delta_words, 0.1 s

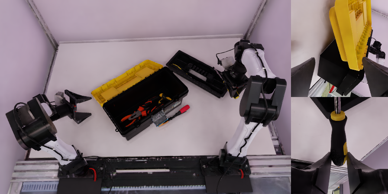R 369 847 509, 1 100 1, 92 -1 39, 30. L -310 882 474, 67 43 61, 17 -88 44, 88. Camera 956, -4 86 51, 100 4 0

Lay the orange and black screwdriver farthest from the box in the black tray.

R left 8 up 6 away 19 tipnear 1 ccw 15 close 30 L right 0 open 1
